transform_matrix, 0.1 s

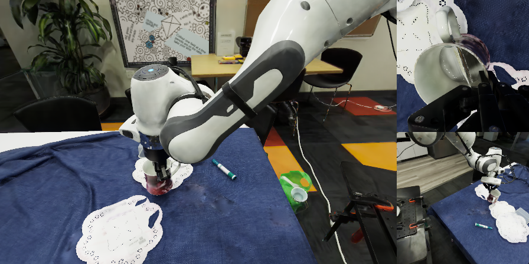R 755 0 136, 14 -12 -98, -68 71 -18, 6. Camera 502 352 579, 28 -78 -56, -94 -33 -2
matrix: -0.719 -0.681 0.137 0.755 -0.695 0.710 -0.117 0.000 -0.017 -0.180 -0.984 0.136; gripper: 0.006

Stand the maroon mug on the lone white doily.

matrix: -0.522 -0.834 0.176 0.782 -0.853 0.511 -0.110 0.039 0.001 -0.208 -0.978 0.131; gripper: 0.000
